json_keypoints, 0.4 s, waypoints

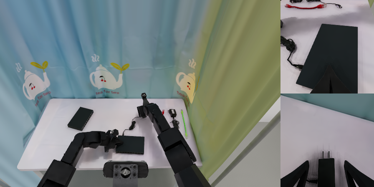R 676 -67 43, 62 24 -75, 36 -93 -1, 60. L 439 62 36, 20 -82 -54, -98 -19 -8, 0. Camera -51 -20 901, 72 -2 -70, 0 -100 3
{"right": {"points": [602.2, -95.8, 133.1, 661.5, -29.2, 43.4, 690.5, -104.1, 42.9]}, "left": {"points": [415.2, 160.3, 101.2, 429.6, 60.5, 35.4, 449.2, 64.3, 37.0]}}

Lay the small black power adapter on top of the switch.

{"right": {"points": [598.9, -94.1, 113.8, 656.8, -28.3, 22.3, 686.4, -104.4, 22.7]}, "left": {"points": [406.2, 165.9, 80.6, 417.4, 69.1, 10.0, 437.0, 72.9, 10.7]}}
